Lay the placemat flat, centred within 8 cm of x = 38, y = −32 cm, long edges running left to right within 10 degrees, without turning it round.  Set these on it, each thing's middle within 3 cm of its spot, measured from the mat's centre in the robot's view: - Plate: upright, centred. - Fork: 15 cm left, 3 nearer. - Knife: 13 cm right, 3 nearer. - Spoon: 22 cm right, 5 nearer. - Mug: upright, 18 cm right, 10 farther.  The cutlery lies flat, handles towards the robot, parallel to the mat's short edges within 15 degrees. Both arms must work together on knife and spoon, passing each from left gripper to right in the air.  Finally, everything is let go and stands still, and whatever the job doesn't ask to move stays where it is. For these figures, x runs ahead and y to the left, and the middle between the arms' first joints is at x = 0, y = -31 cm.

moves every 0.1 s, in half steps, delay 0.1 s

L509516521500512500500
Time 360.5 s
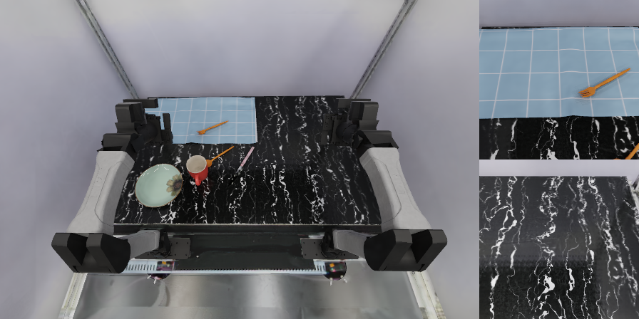C559 R580662368502567574600498499075 L430654369507562578600498493073

L517532539499524502500
L533566569495546503492
L543602588486562504492
L553622604485576505491
L560622611488586505500
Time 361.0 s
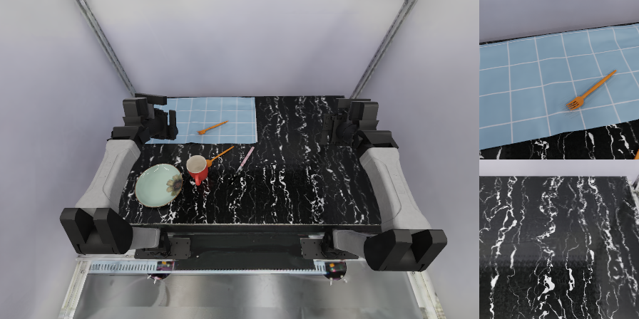C559 R580662368502567574600498499074 L435664384525563573595499468061

L563612616496592505490
L564606619500596503500
L560598608503590503490
L555592595503584503500
L545574573504568501494
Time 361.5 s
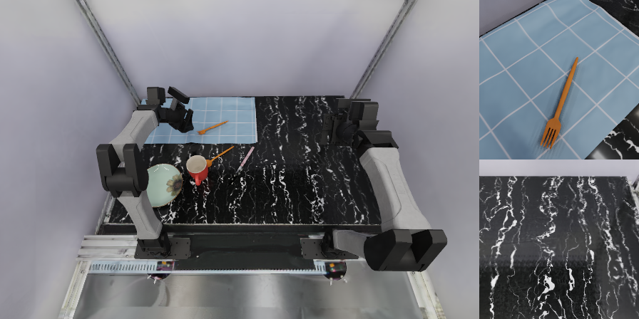C559 R580662368502567574600498499074 L445686407557568546565497424041

L535558560508554499500
L523538531507534498500
L515526513504522498500
L511522499498512499500
L510526498496508499500
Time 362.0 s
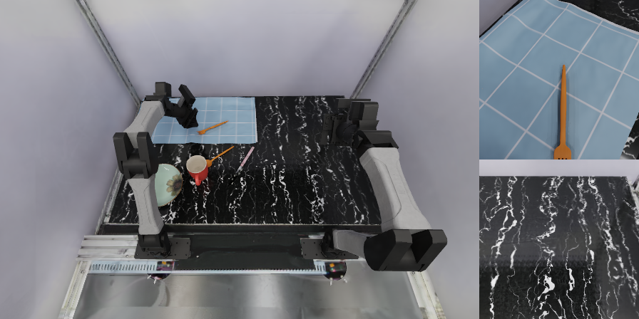C559 R580662368502567574600498499074 L448689415566566537547503412043

L508532494493504499500
L508536494491504498500
L505532494491502498500
L505524494493502499500
L504508498
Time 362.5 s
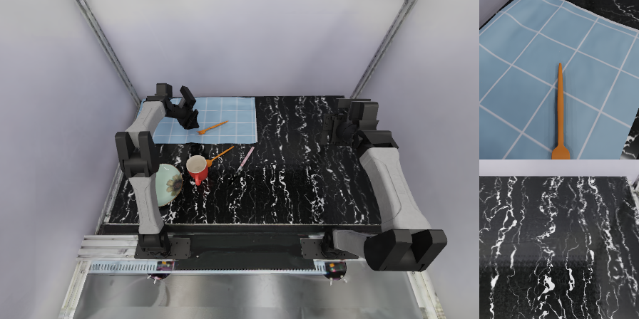C559 R580662368502567574600498499074 L449694415567567533545499411043

L503496500
L503494503
L503496500
L503496500
hold
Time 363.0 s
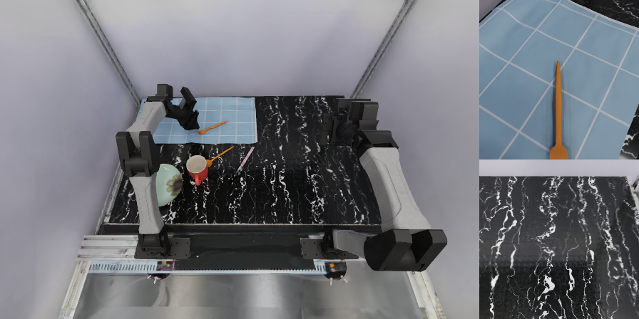C559 R580662368502567574600498499074 L449693415567567533545499411043

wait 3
L515512510
L532526518
L553548530
L565570532
L550578525494496500500
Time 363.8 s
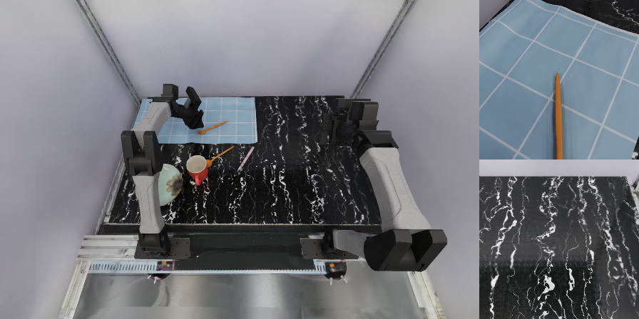C559 R580661368502567574600498499074 L457697419568565533542502409043

L530574518493492502500
L508562512493492502500
L498558509493490502500
L495548503495492503500
L494536498493494502500
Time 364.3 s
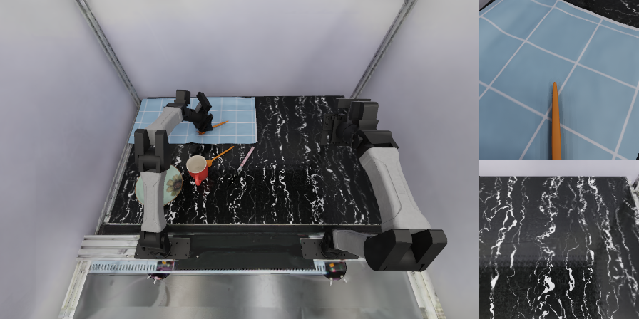C559 R580661368502567574600498499074 L463707423568565534543502410043

L494530492493494502495
L495530490493496502495
L494530489492496503489
L492532485492496503491
L493532486492496503470
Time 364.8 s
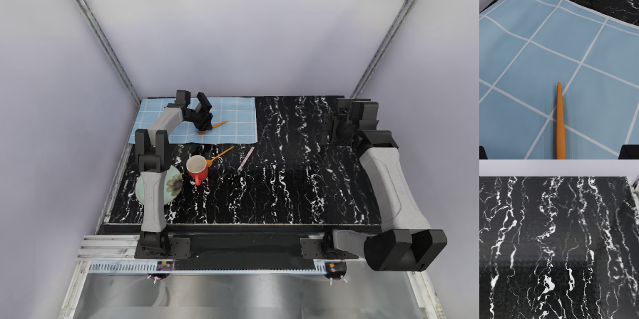C559 R580661368502567574600498499074 L462708422568565534543502410022

L494526489493496502478
L495516496496498502488
L494516495496498502495
L493516496496498502495
L494516495496498502495
L495516496
L495516496
L494516498
L495516496
L495514496
L495514496
L495514496
L495512496
L496486499503498500495
L497460503508498499495
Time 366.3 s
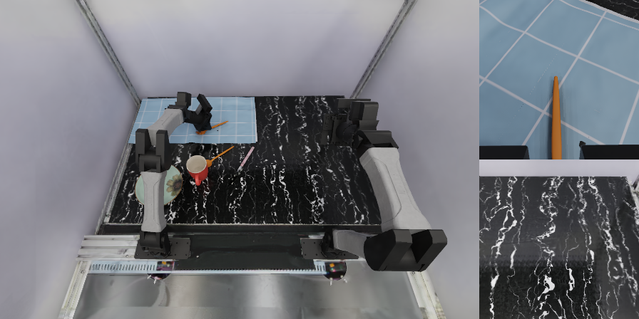C559 R580661368502567574600498499074 L462709422568565533544500410006

L499430504514500499495
L501400508520500501495
L526384504521504500495
L551370499521508500495
L600360486521518497495
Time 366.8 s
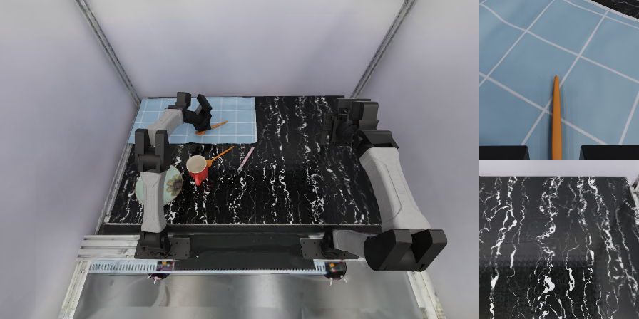C559 R580661368502567574600498499074 L463708420566567533545500411006

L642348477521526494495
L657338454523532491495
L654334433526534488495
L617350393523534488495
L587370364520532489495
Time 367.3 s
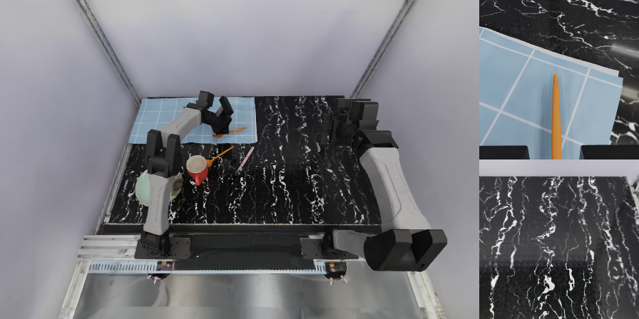C559 R580661368502567574600498499074 L489701404570569518527498404002

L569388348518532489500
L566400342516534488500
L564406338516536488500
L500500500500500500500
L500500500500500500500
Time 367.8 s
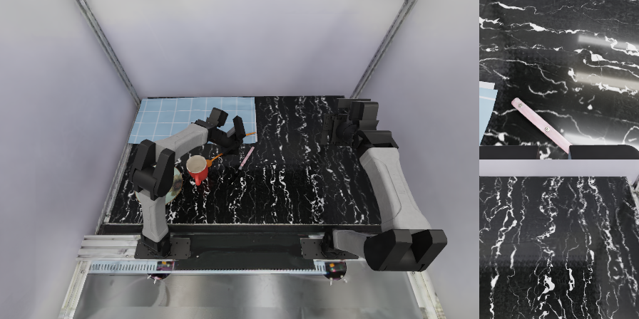C559 R580661368502567574600498499074 L499698373570571503510494401000

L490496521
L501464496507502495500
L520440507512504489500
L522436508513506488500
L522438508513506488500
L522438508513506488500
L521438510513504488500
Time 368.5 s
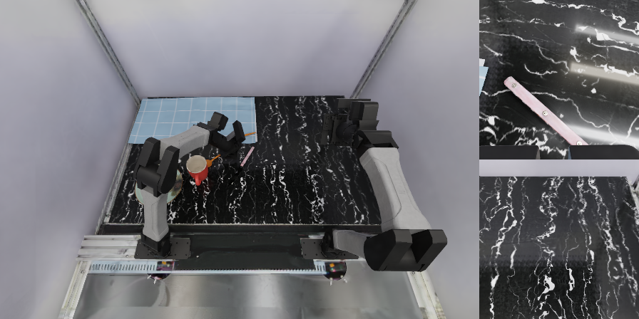C559 R580661368502567574600498499074 L495705375567574502515490402000

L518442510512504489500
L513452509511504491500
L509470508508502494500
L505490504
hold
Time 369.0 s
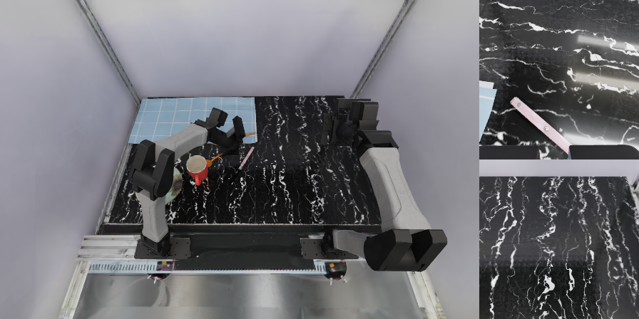C559 R580661368502567574600498499074 L497698375571570505513495401000

L500504503
L500504503
L499504502
L499504502
L499504502
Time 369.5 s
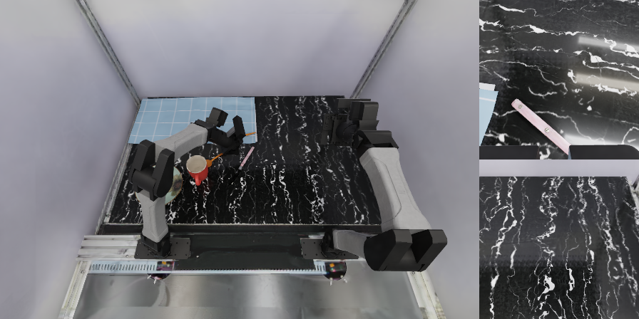C559 R580661368502567574600498499074 L497697376571570506512495401000

L499480502503500500514
L499456502508500497508
L499428504514500493511
L499406504518500492500
L493414520517498493513
L487434536514496493506
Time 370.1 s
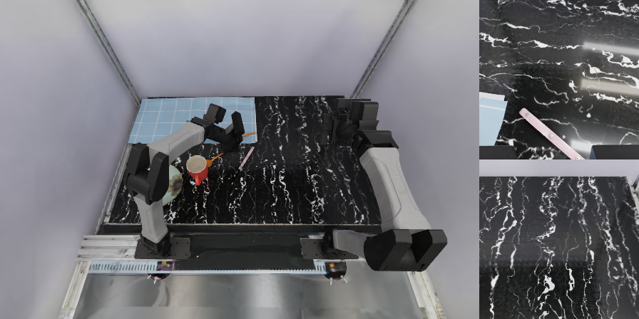C559 R580661368502567574600498499074 L498686377574567511512502401015

L471474567505490494514
L454504590498486496509
L441528616494482498514
L440554618489484501509
L453560591487488499510
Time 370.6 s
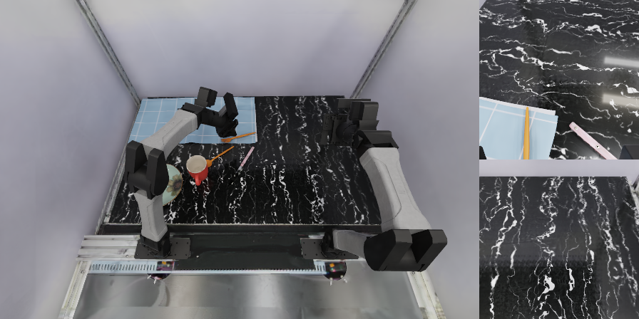C559 R580661368502567574600498499074 L492679396575562521521508403039

L467550569490492499500
L480536535490496499500
L488528516493498499500
L490530505492500501500
L490534502492500501500
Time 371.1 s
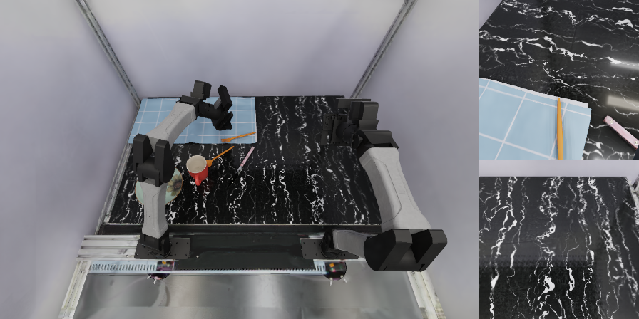C559 R580661368502567574600498499074 L489681404576561523524506403041

L490534502492500501500
L490536502492498503500
L489534504492498503500
L490524502495498503500
L492510503
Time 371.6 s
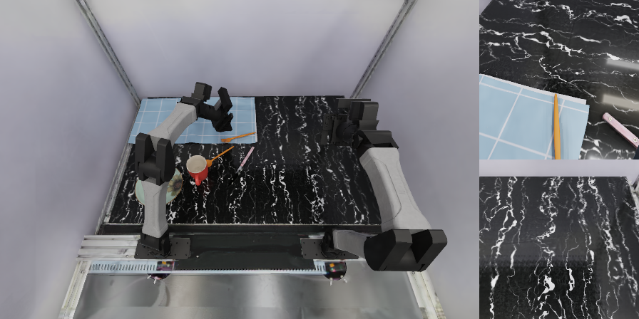C559 R580661368502567574600498499074 L488686404575563520524503403041

L497498503
hold
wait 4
L513522503499498502500
L526544510497498503500
L539578516493496505500
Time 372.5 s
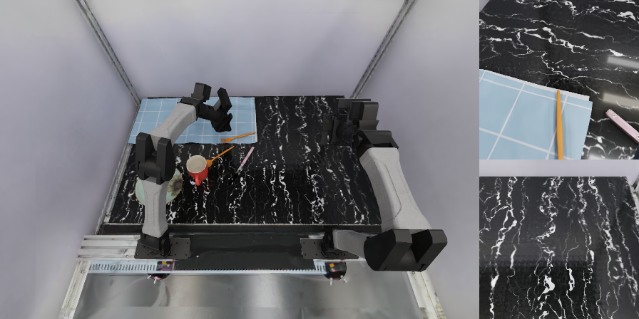C559 R580661368502567574600498499074 L488686406575562523525505403041

L556608512486494507500
L557606505486494507500
L547590501489496504500
L531562503493496502500
L520548507
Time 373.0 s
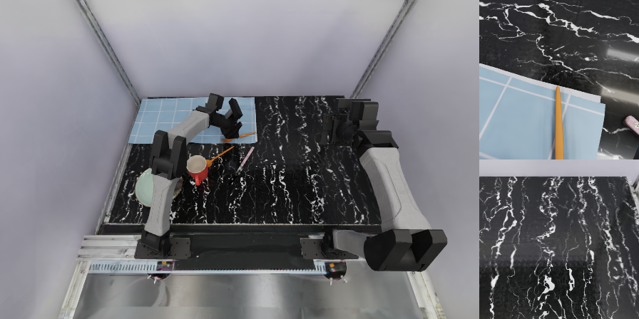C559 R580661368502567574600498499074 L496706408572567519526500403041

L515530505
L514518499
L514512496498498499496
L514508496
L511512491498500499487
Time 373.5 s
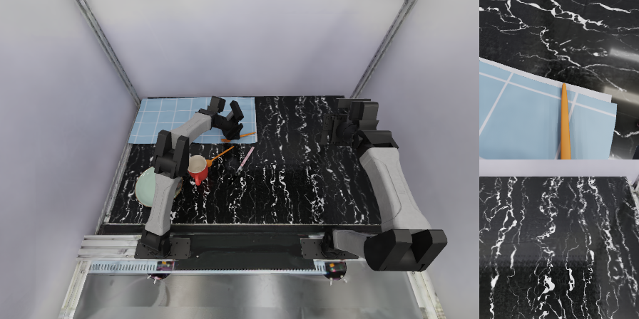C559 R580661368502567574600498499074 L497708410572566522528501404034

L509514487497500500492
L507516485494500500469
L503520484494500500478
L503520484494500500488
L500520484494500500495
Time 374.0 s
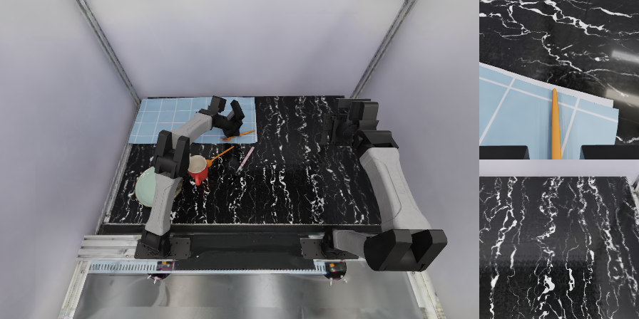C559 R580661368502567574600498499074 L498708410572566522528502404006

L502520483493500502495
L502518483493500502495
L500518484493500502495
L500518484493500502495
L500516484493500502495
L500516484493500502495
L501514487
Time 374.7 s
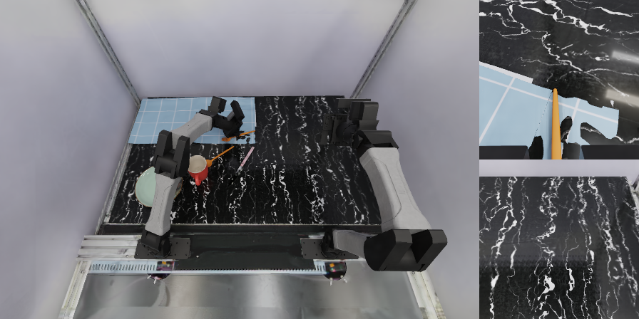C559 R580661368502567574600498499074 L498708410572566522528502404006

L501514487
L501512487
L501512487
L501510490
L501510490
L501486496501500498495
L502464501507500498495
L503446505510500498495
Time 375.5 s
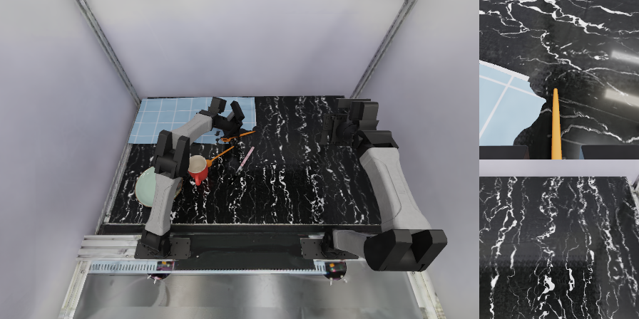C559 R580661368502567574600498499074 L498708409572566522528501404006

L504430514514500496495
L502430515515500495495
L503432518515500495495
L503434518515500495495
L503434518515500495495
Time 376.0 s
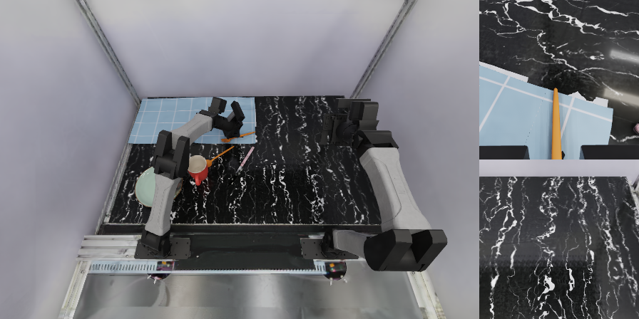C559 R580661368502567574600498499074 L498708409572566521528501404006

L503434518515500495495
L503434518515500495495
L503438518515500495495
L501448517512500495495
L501468514508500497495
L499488513
